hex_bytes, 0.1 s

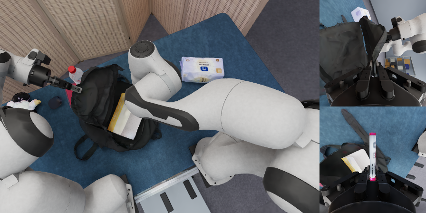R -59 819 273, -3 99 -12, 71 -6 -70, 14. L -325 743 291, 90 37 -25, 29 -91 -29, 8. Camera 1036, 0 96 28, 100 0 0

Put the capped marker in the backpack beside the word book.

7A37CC82A800800800FFB800800800800800800FFF
